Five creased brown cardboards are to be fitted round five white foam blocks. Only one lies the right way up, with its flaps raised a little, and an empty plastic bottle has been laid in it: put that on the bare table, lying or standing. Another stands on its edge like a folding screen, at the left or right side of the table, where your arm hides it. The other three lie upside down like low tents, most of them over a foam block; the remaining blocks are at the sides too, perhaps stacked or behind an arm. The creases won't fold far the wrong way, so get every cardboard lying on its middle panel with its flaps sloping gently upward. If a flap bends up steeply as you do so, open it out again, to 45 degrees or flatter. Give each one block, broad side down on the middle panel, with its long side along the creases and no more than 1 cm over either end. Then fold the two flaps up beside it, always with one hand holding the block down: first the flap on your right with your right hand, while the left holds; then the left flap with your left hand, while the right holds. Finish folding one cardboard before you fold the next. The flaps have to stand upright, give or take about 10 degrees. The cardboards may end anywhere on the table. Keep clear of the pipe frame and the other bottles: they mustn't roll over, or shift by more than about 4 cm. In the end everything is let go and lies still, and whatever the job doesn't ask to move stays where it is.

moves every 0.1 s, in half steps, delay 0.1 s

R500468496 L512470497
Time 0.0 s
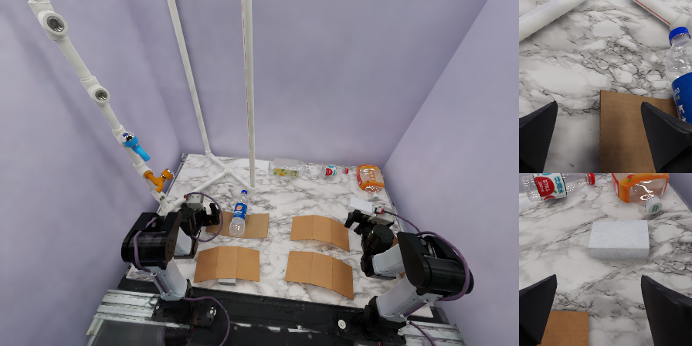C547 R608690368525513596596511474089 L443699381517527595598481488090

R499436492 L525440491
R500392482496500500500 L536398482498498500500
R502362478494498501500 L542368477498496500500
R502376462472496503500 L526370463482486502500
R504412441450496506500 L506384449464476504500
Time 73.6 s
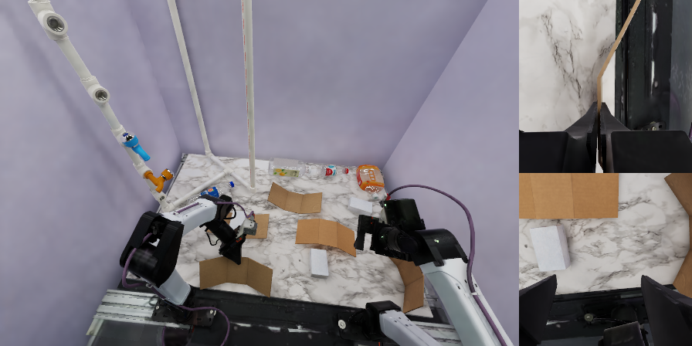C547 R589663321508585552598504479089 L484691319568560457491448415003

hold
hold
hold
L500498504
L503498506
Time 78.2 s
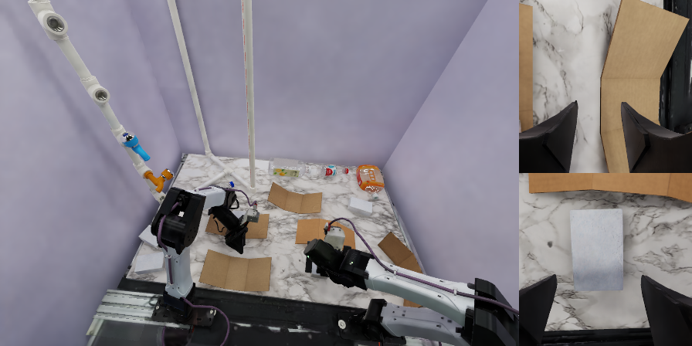C547 R558697320508579561599500487089 L486702336567560456491448415046

hold
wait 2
R498514504
R499528508
R500550514
R502566516498502498500
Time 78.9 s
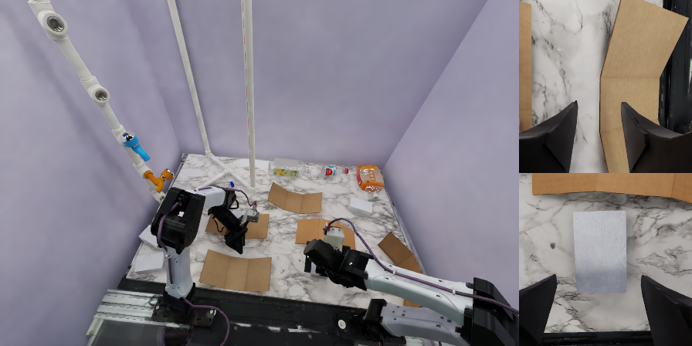C547 R557698321507579561599501488089 L485702336567560456491448415046

R500562518
R494550519
R492528517
R491514511
R495508507500498504482
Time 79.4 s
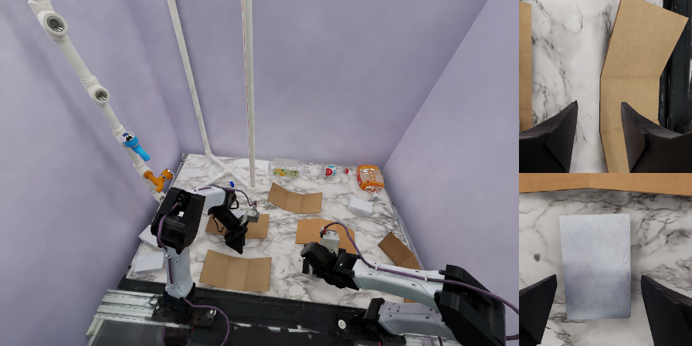C547 R557707323509579561599499486089 L485702336567560456491448415046

R500508500498498500482
R504508498496498500487
R506510495
R506510495
R502506496
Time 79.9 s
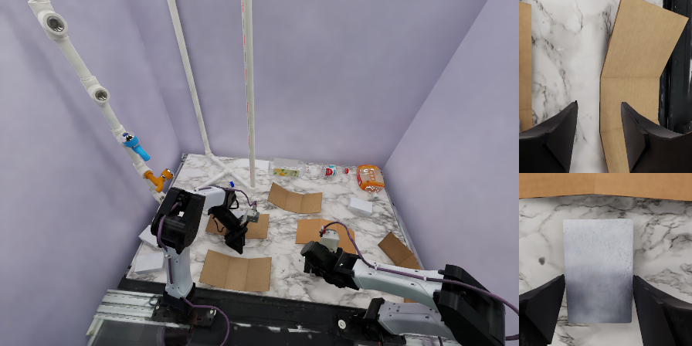C547 R557708324508578562599501487071 L485702336567560456491448415046

R500504498
R500502498498500500482
R500500500500500500482
R500500500500500500487
R500500500500502500494
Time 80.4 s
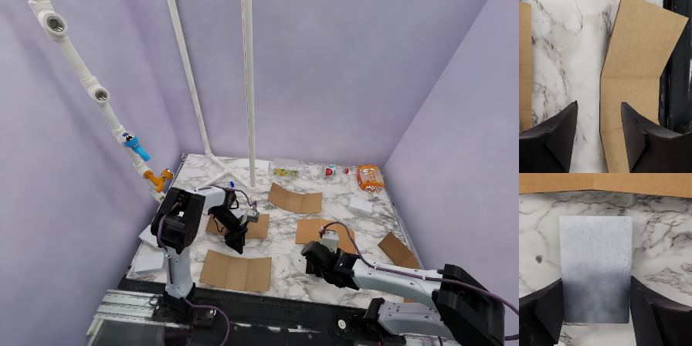C547 R557708323507579561599500488060 L485702336567560456491448415046

R500500500500502500494
R500500500500502500494
R500482502500500500504
R500468502
R500444502
R498420502
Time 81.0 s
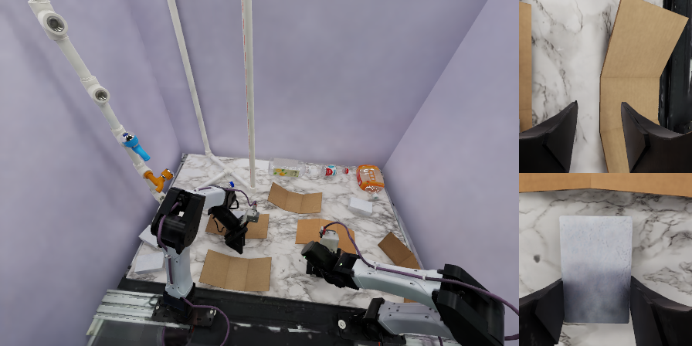C547 R558708323508580560599499487060 L485702336567560456491448415046

R494426505
R498450502
R506478495
R506488495
R500486500
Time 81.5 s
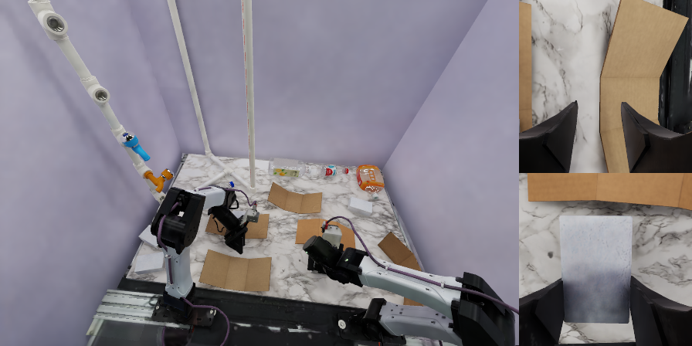C547 R557700323508579560599500487060 L485702336567560456491448415046

R498484502
R496484502
R494484505
R494488505
R496494502
